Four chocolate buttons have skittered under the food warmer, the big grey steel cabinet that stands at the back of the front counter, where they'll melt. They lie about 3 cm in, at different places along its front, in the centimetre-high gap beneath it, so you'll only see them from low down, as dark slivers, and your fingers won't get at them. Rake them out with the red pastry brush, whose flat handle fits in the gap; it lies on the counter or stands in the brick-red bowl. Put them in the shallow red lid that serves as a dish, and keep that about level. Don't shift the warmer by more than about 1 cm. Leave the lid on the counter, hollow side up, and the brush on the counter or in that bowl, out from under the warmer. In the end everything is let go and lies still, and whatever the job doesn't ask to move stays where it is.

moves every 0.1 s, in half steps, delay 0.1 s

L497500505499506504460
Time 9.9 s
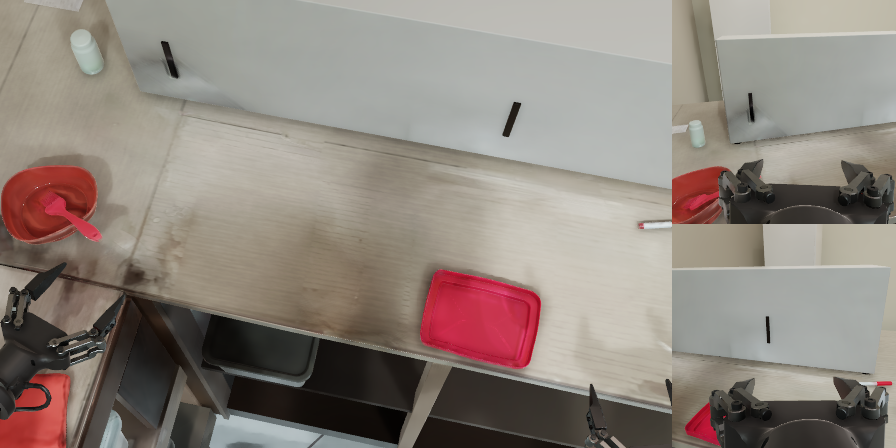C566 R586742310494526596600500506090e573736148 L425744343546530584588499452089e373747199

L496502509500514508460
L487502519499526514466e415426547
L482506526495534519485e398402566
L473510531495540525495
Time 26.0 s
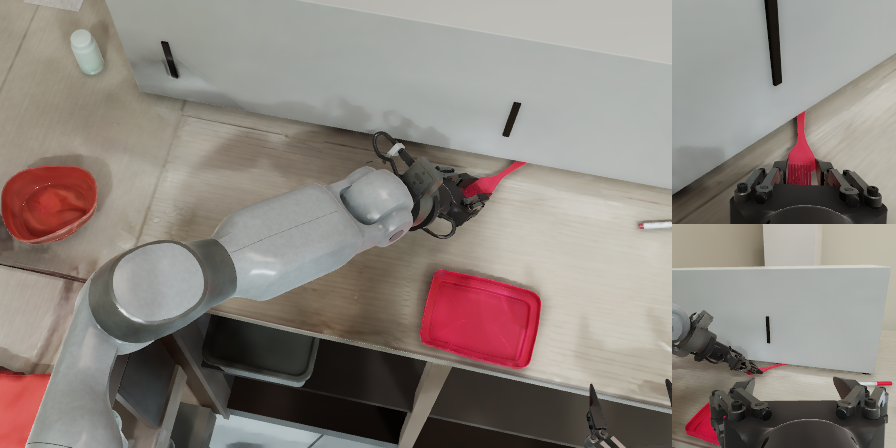C566 R586742310494526596600500506090e573736148 L559790397563564545559499419032e447701319

L527508458498512502490
L530506454498512502490
L532506451498514502490
L532504451499514504490
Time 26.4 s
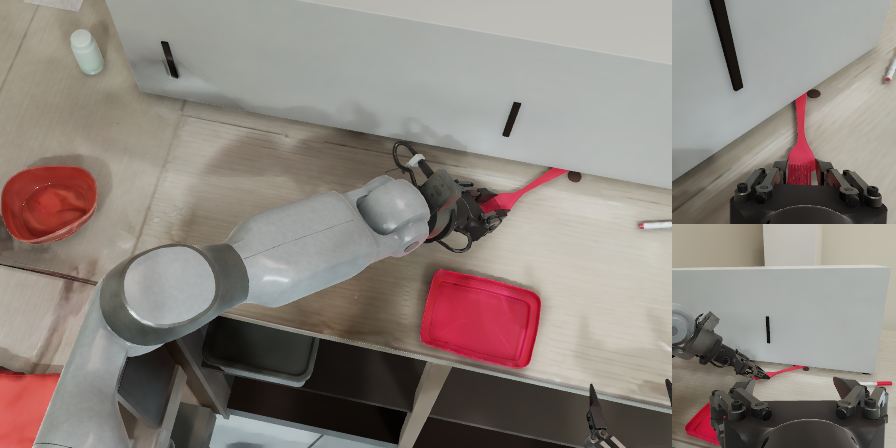C566 R586742310494526596600500506090e573736148 L565790389565565540553499415031e450701319

L525504461501512504490
L522502465500510502490e504508497
L495498472498498502490
L473494475498488500490
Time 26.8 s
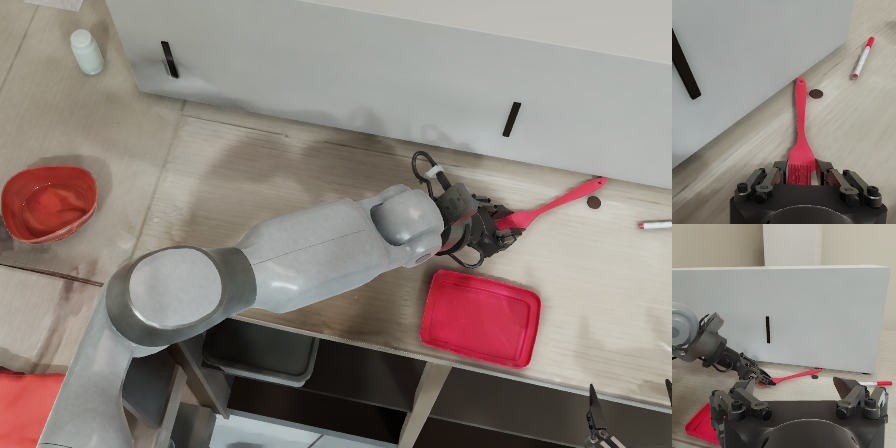C566 R586742310494526596600500506090e573736148 L569790382566566536548500412031e449700319

L431492480500486500490
L405492479500488500490
L382498490498490500490
L382500490498494500490
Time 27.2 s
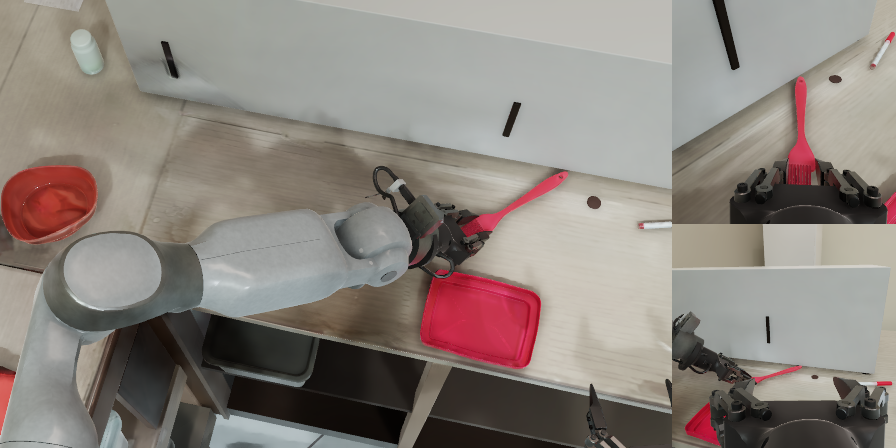C566 R586742310494526596600500506090e573736148 L554788381562566542557500418031e434697321

L376506501
L375506507498498502490
L379508519499498504490
L384510524499498504490
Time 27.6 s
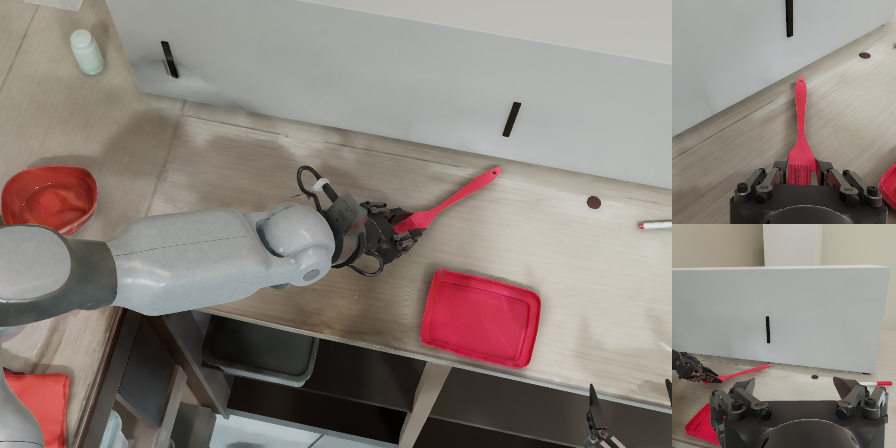C566 R586742310494526596600500506090e573736148 L528788382561567544559499419031e415693320

L432510541
L476508557497500505490
L512504565
L520502572
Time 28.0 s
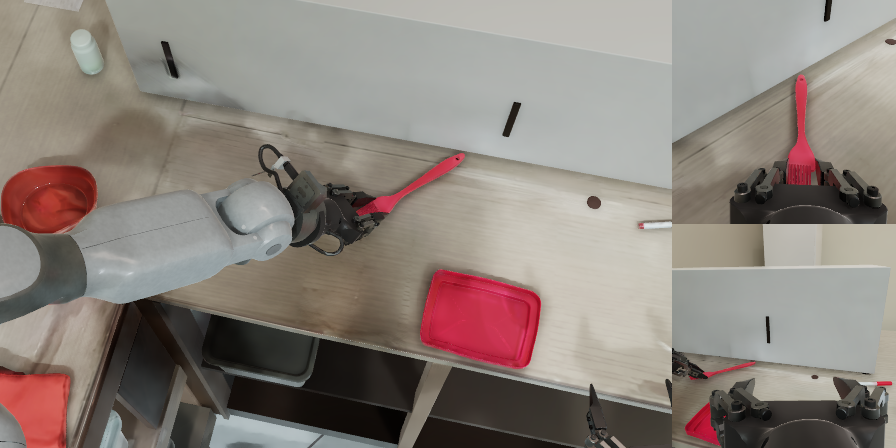C566 R586742310494526596600500506090e573736148 L518790390559569542559499419031e410692319

L530504563
L539502558
L549502535
L556502514
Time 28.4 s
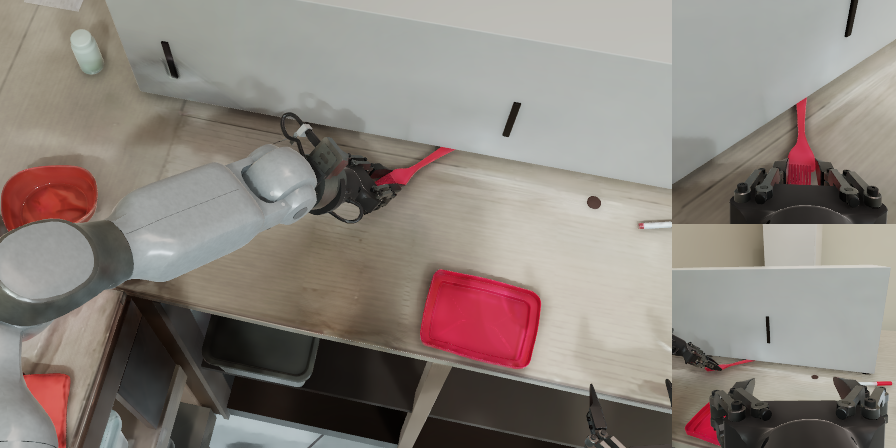C566 R586742310494526596600500506090e573736148 L525790402559569542559499419031e422695321

L550506482498498502490
L538506464
L534506453
L537504450498502502490
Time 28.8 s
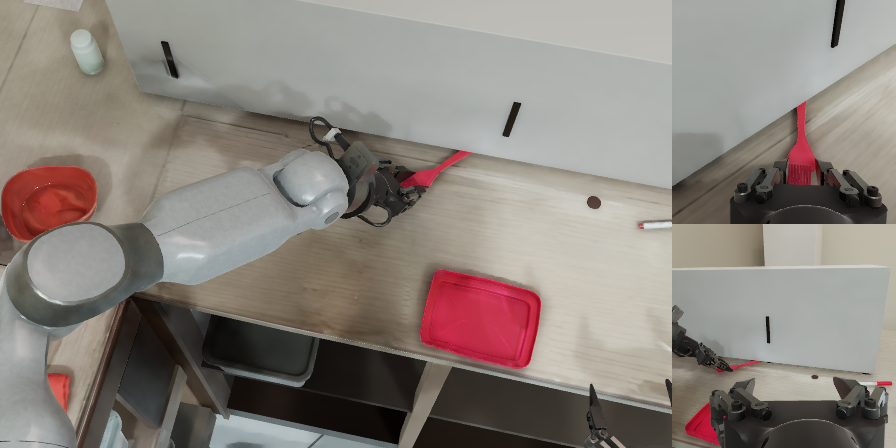C566 R586742310494526596600500506090e573736148 L534790399558569543561499420031e428696321

L539504450
L537502450496502503490
L535502451
L538500452
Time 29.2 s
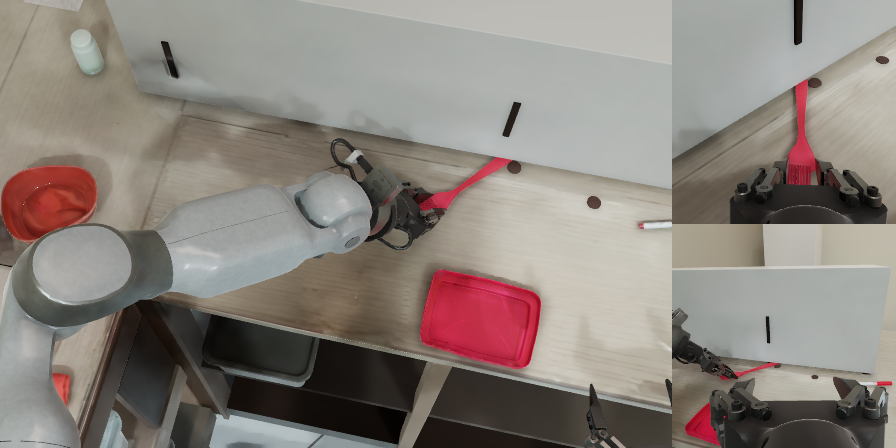C566 R586742310494526596600500506090e573736148 L541790390557571542560499420032e430696321

L533502457
L527502462498502502490
L496500478
L472494491
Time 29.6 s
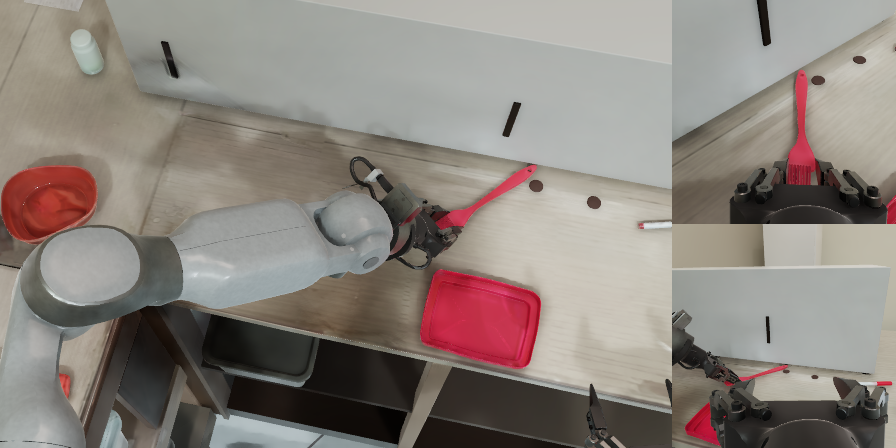C566 R586742310494526596600500506090e573736148 L546790382556572541560499420032e431695321

L427492510
L404494510
L384498512
L383500508
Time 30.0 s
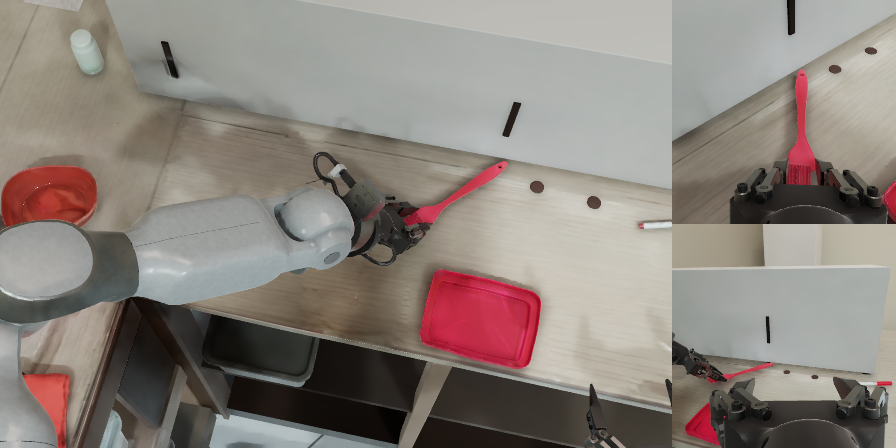C566 R586742310494526596600500506090e573736148 L531788384556572541560499420032e419692320

L380502510
L378504513
L379504515
L377504519
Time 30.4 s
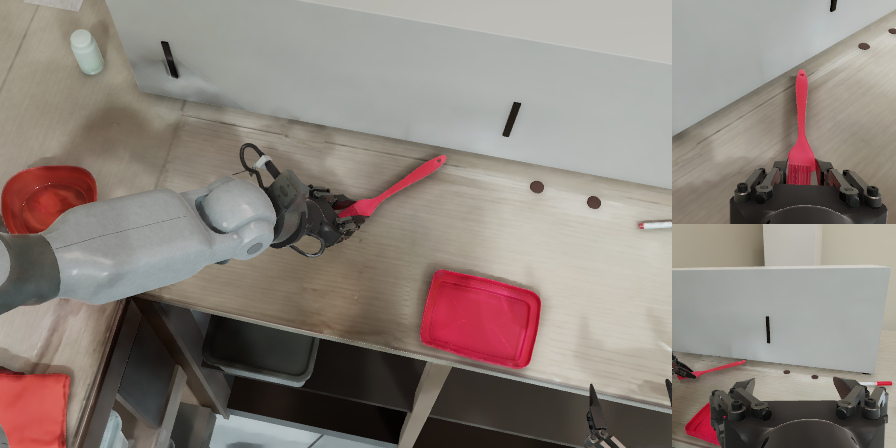C566 R586742310494526596600500506090e573736148 L507788387557572541559499420031e401688316

L380506521
L378506523499500504490
L387508527
L396506534e459506477
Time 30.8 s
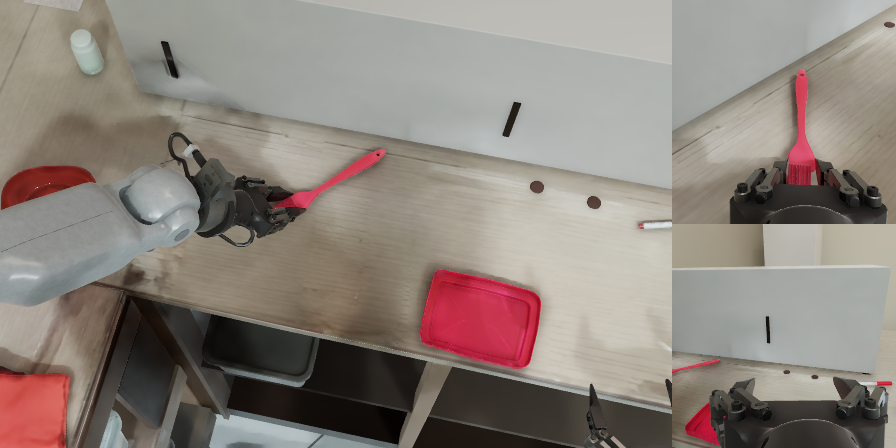C566 R586742310494526596600500506090e573736148 L483789391556572540559499419031e389686310

L428510530499498504490e477510488
L456510527
L488504514
L493504507
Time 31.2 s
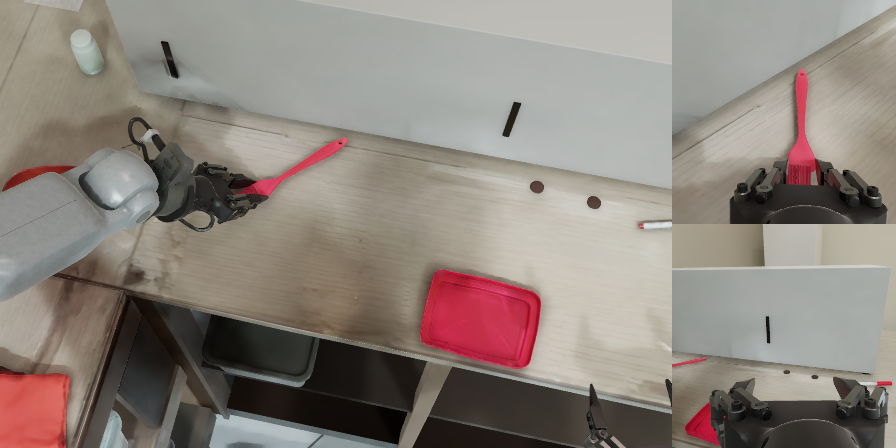C566 R586742310494526596600500506090e573736148 L471790396555574540560499420031e384687308

L500504500
hold
L500504498
L500504498
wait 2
L505502515498498500490
L510502533498496500490
L518498554
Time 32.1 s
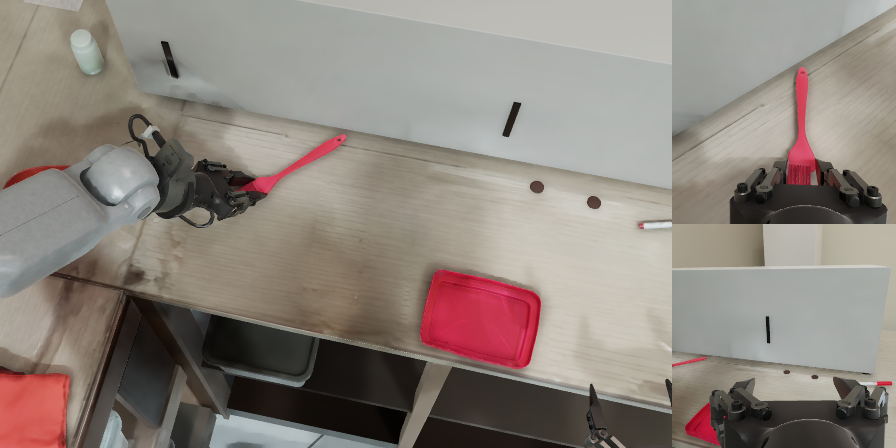C566 R586742310494526596600500506090e573736148 L471790398554574540560499420031e387688309

L522498563
L532498563
L535496558500498502490
L547496536
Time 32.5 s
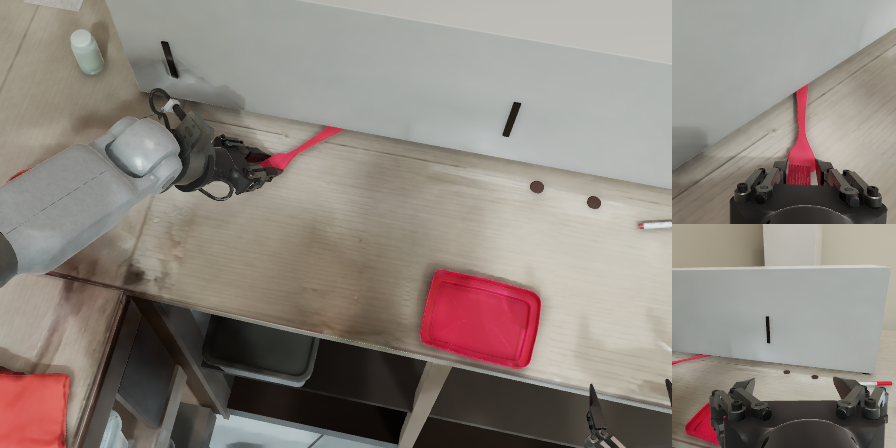C566 R586742310494526596600500506090e573736148 L477791409554575540560499420031e397690314

L554496516
L546500485
L536502467498500502490
L535502457
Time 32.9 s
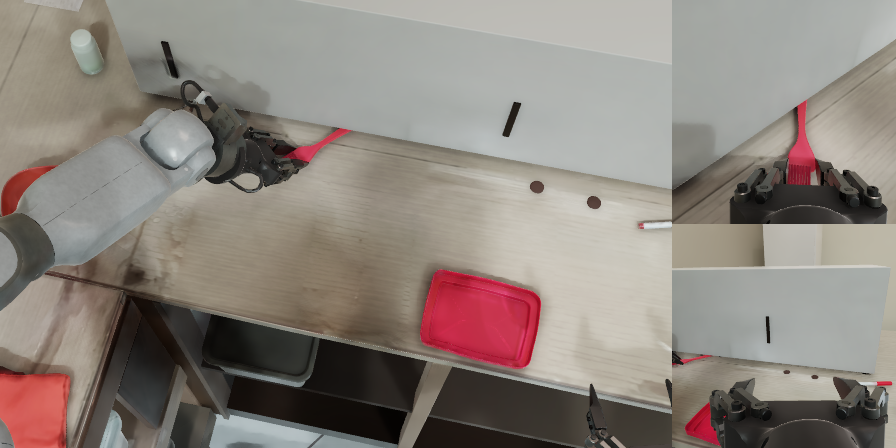C566 R586742310494526596600500506090e573736148 L487791410552575540561500421031e404691317

L538498454
L534498453498500500490
L532498453
L536498453496500501490
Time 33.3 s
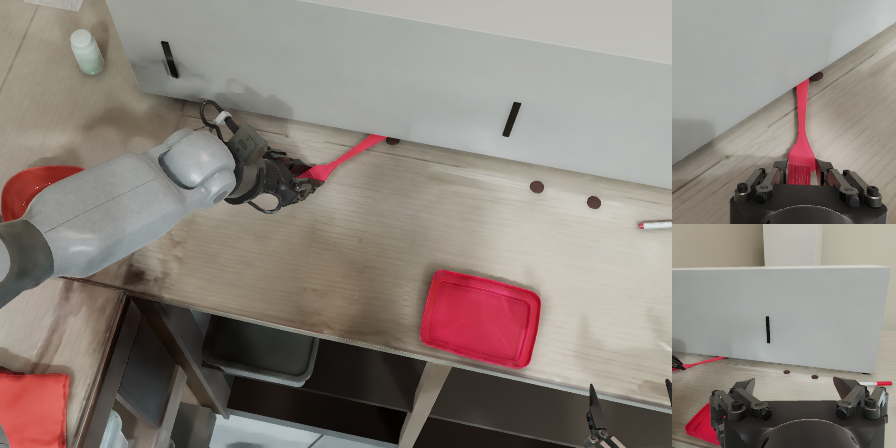C566 R586742310494526596600500506090e573736148 L493791402551576540561500421031e403690317

L534498453
L531498460
L526498465498502500490
L492494481
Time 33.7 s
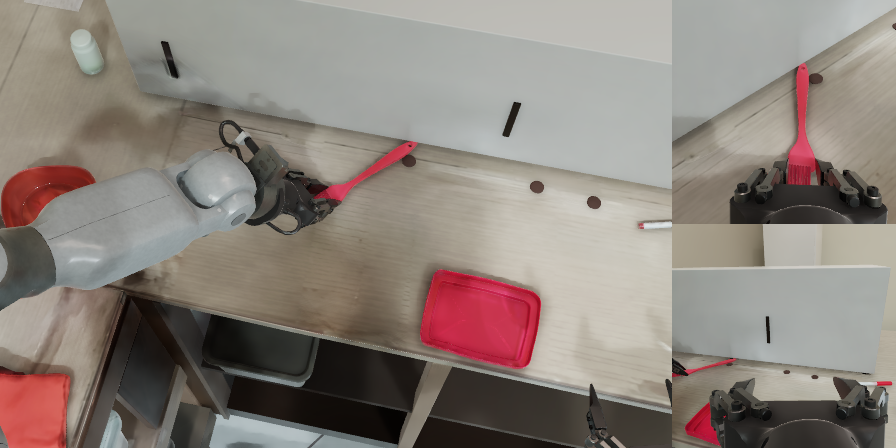C566 R586742310494526596600500506090e573736148 L500791393551577539561499421031e402689316

L466488494e478478492
L420488509e456474482
L396488511
L373496516
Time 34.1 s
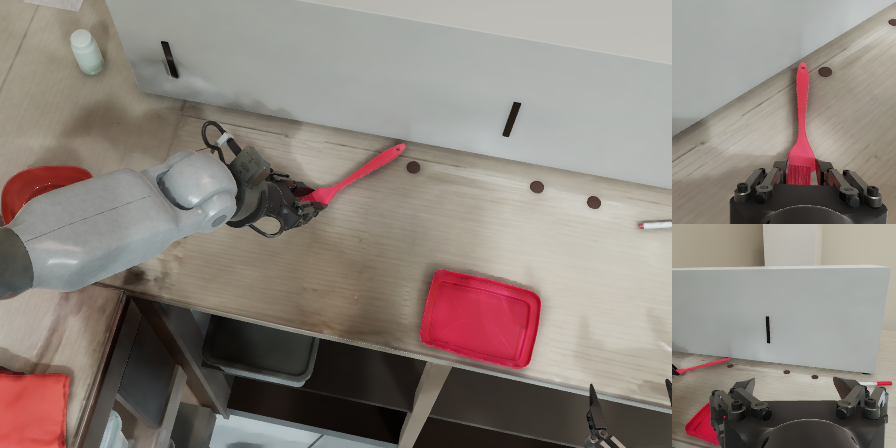C566 R586742310494526596600500506090e573736148 L491789392551577538560499420031e396686314

L373496516
L369498519
L368498523
L367500527500496502490
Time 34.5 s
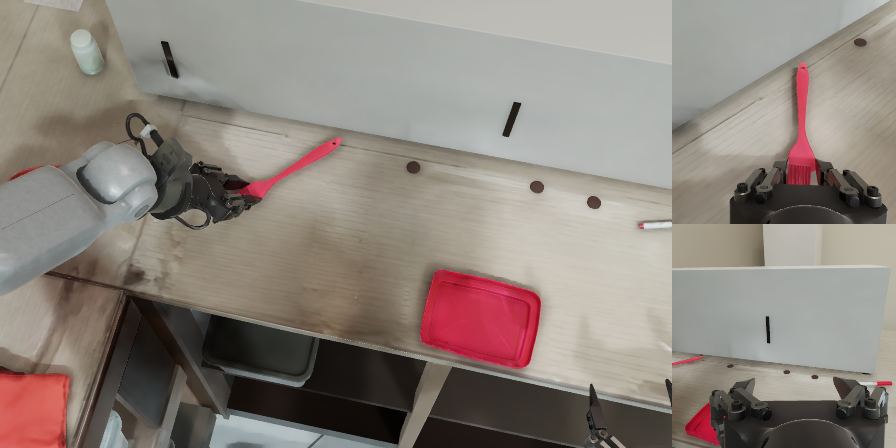C566 R586742310494526596600500506090e573736148 L465789395551577537560499420031e384684307

L367500529
L377502538499498504490
L384504544
L438502559
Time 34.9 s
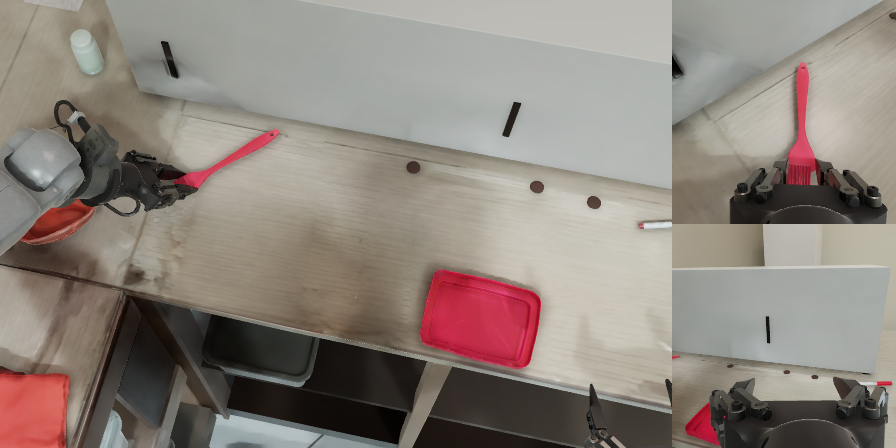C566 R586742310494526596600500506090e573736148 L441790400550578537560498420031e379684304

L482504566499498504490
L523500569
L524496573
L528498562
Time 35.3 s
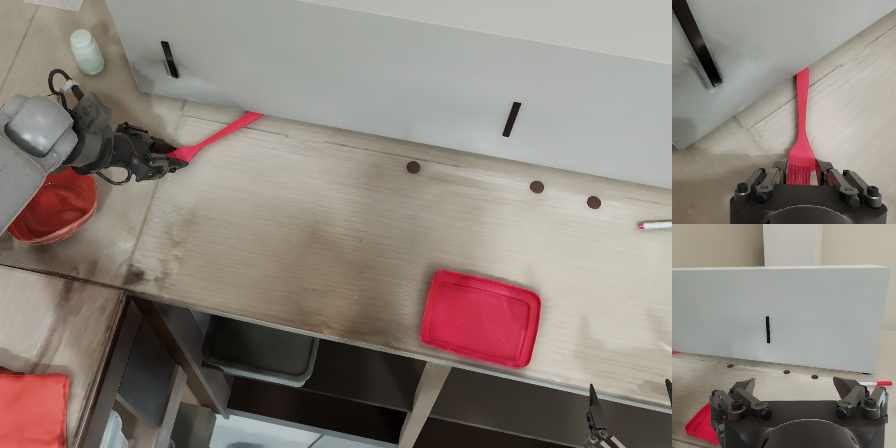C566 R586742310494526596600500506090e573736148 L440791412549580535560499420031e388688310

L535496556
L548496530
L552498506500498502490
L547500477
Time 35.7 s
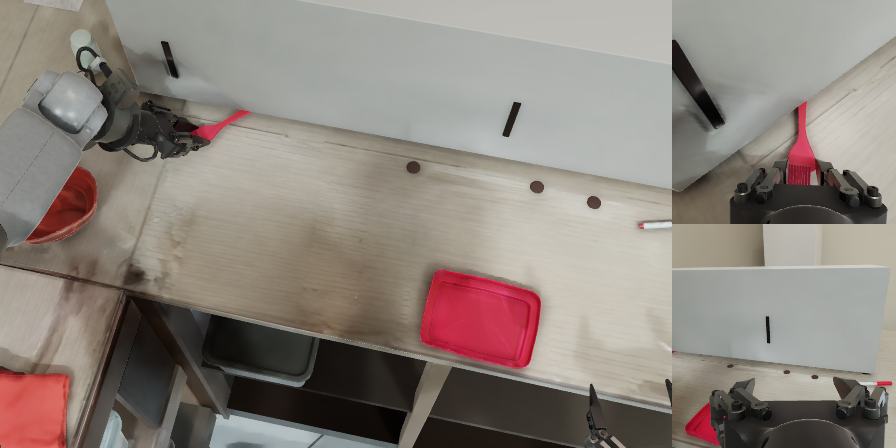C566 R586742310494526596600500506090e573736148 L448791420548580536561500421031e398692315

L546496461
L536498453498500500490
L536498453
L544498451496502501490
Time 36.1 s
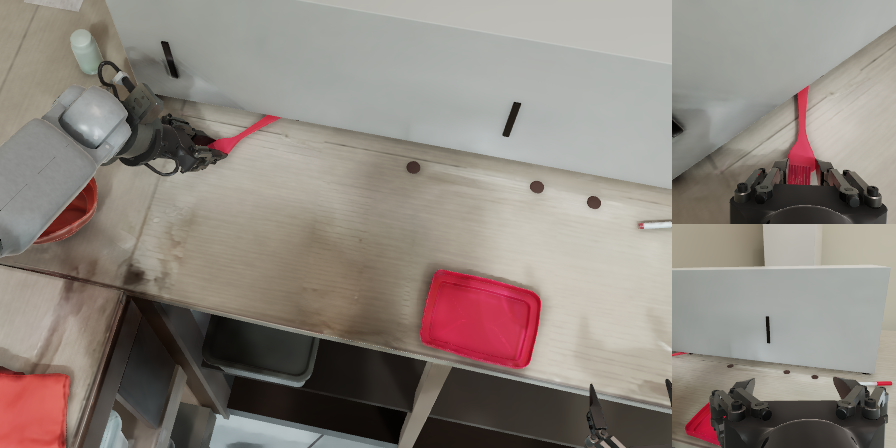C566 R586742310494526596600500506090e573736148 L456791412546581536561500421031e395688314

L538498452
L538498452
L536498453
L533498457498500500490
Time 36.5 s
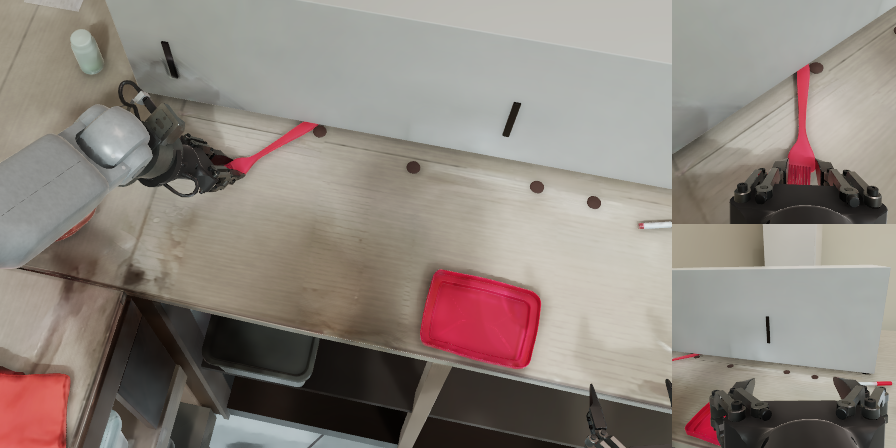C566 R586742310494526596600500506090e573736148 L462791405546582536561500421031e392685312

L529498462
L495492472498498500490
L464488480498496500490
L425492478500486500490
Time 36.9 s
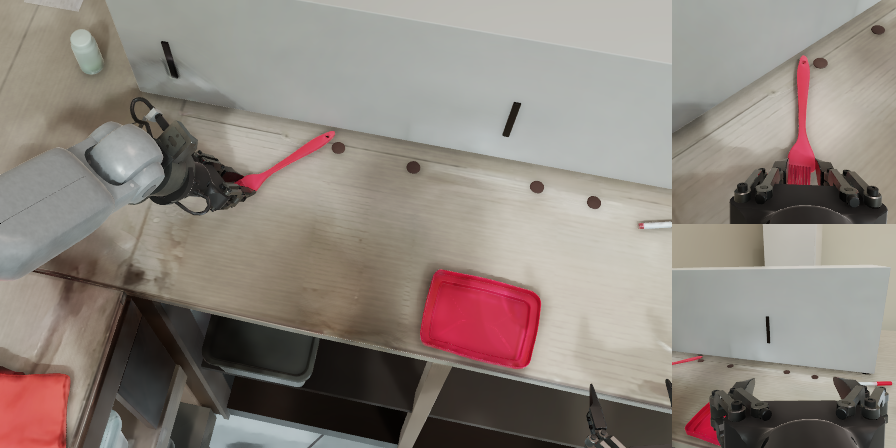C566 R586742310494526596600500506090e573736148 L464790398545582535562499421031e388683310

L412502464500480500490
L429510460498484500490
L457506467498488500490
L483500485500494498490
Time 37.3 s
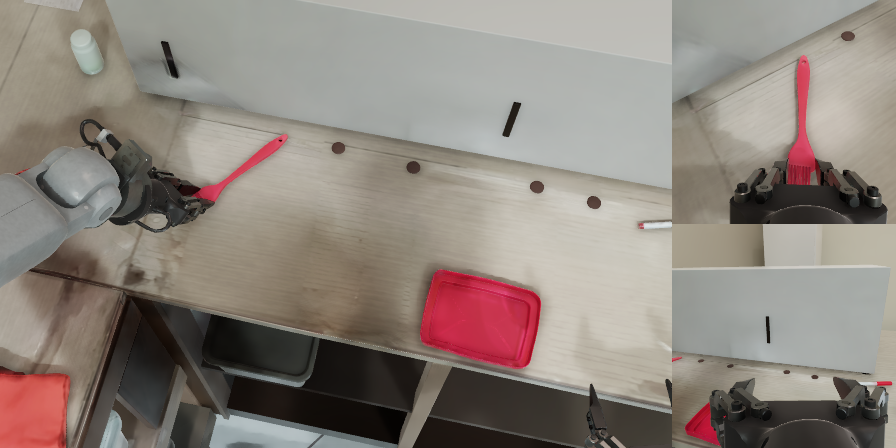C566 R586742310494526596600500506090e573736148 L449791393540582540570500429031e377682303

L493500493e497490496
Le505490503
hold
hold
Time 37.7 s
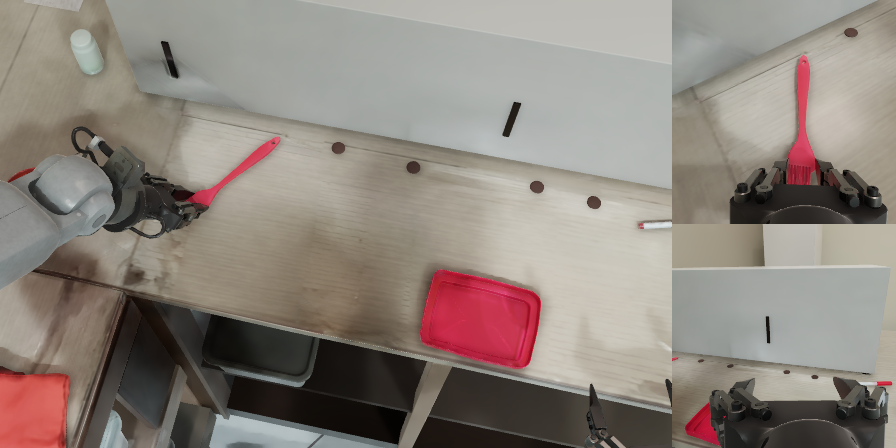C566 R586742310494526596600500506090e573736148 L448791392540582540572500430031e376681301

hold
R499508518492500500460 L502498500500500500514
R496516535484500499460 L500498500500500500513
R490518565473498497460e630468585 L500500500500500500511
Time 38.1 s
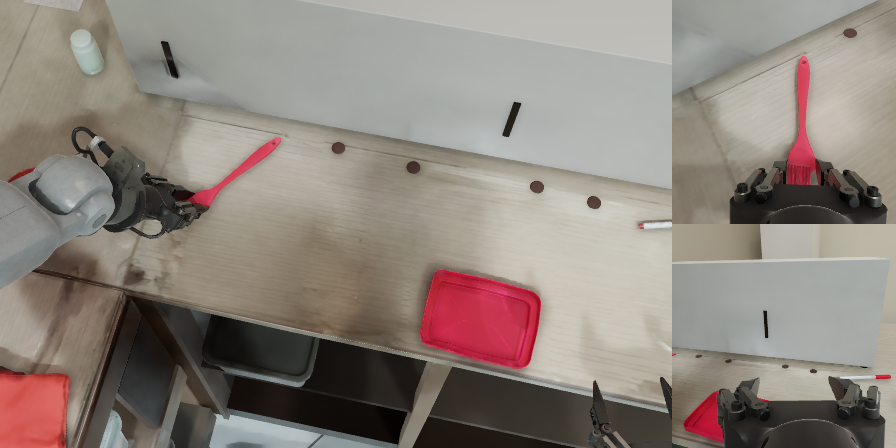C566 R586744312495531595600501505070e578736151 L448791391540582540571499430036e376681301

R488526586465498496477e666444625
R482528597462494491488 L511486506
R484526599462494491500 L522470510e514478508
R488526600460494491500e647240698 L563458531504498497500e539478525
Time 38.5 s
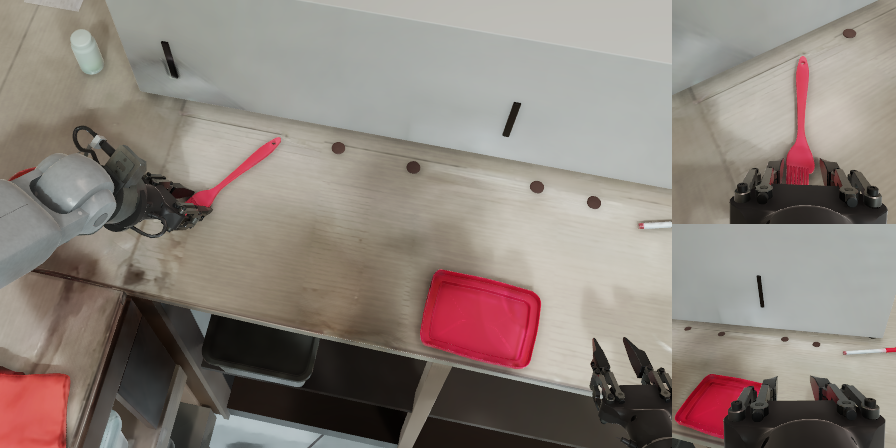C566 R584752327495554584600503503038e604723174 L449790392540582540572499430043e377680302

R496526598457496488500e586122730 L592462546506496497500
R504542599459496485500e517144743 L620474553506498497500
R506554609461498485500e466212753 L625484558505498495500
R501560622473498487500e443310735 L627498559505496495500
